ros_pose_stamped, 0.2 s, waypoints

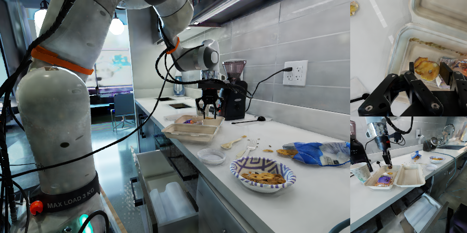R 620 168 70, -1 -2 -100, -76 65 -1, 44. Camera -13 -449 290, 55 80 -24, 82 -58 -4
pose: {position: {x: 0.6203, y: 0.1678, z: 0.0704}, orientation: {x: 0.416, y: -0.909, z: 0.008, w: 0.010}}
gripper: {position: 0.0440}

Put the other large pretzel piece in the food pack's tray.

pose: {position: {x: 0.6319, y: 0.1771, z: 0.0462}, orientation: {x: 0.416, y: -0.909, z: 0.001, w: 0.004}}
gripper: {position: 0.0438}
